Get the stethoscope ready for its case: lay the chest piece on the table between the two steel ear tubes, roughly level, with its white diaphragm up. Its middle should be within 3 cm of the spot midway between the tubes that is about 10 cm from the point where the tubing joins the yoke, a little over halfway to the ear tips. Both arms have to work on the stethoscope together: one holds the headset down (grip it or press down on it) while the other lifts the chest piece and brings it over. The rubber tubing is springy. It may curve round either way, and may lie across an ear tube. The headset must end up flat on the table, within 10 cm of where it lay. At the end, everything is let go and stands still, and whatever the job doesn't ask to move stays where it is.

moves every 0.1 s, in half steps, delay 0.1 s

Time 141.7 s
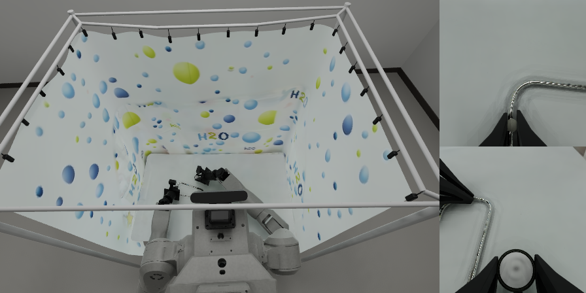C557 R451841406418556514518502598034e567814316 L421851395516561578598500479008e415816244

R465494470502462494490
R468496468504460494490
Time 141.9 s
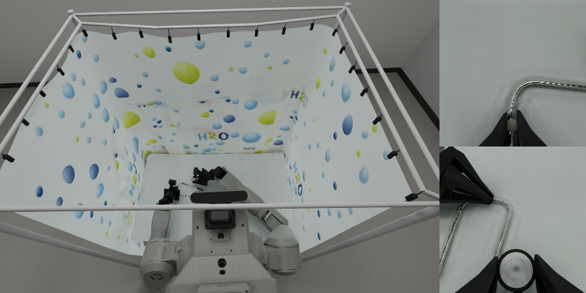C557 R448841402418557503505502600034e567811321 L421851395516561578598500479008e415816244

R470500466502460494490
R472510467502462496490
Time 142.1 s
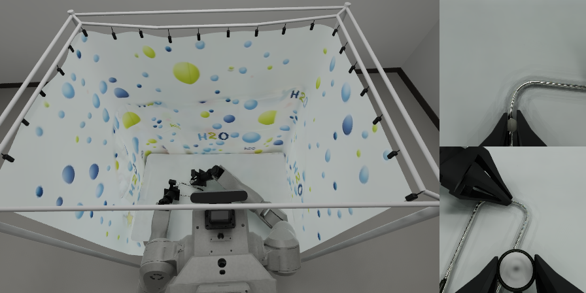C557 R445842398420559491490501600034e566809326 L421851395516561578598500479008e415816244

R473514471502466498490
R479512479502476500490
